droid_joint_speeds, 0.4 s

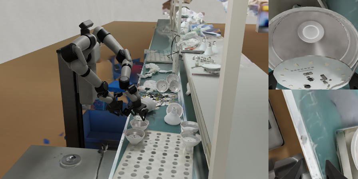R joints -54 90 -101 -130 13 14 -3, 237 -205 140, 36 34 -87, 91 -32 25, 24. L joints -54 -30 -91 -60 -30 49 -79, 361 -232 139, 15 18 -97, -76 65 0, 76. Camera 482 -1755 879, -9 93 -34, 100 10 0

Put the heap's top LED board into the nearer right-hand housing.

[0.00, 0.00, 0.00, 0.00, 0.00, 0.00, 0.00, 0.72, 0.28, -0.13, -0.09, 0.31, -0.09, -0.10, 0.14, 0.21]
